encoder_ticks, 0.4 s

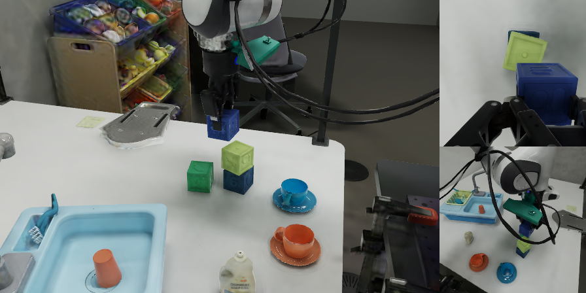R joints -12 34 -17 -112 13 143 -24, 535 -285 172, -3 0 -100, 21 98 0, 46. Camera 340 492 569, 22 -84 -50, -97 -25 0
1915,2438,1860,769,2198,3677,1779,46

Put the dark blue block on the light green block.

1916,2412,1844,691,2239,3742,1847,5
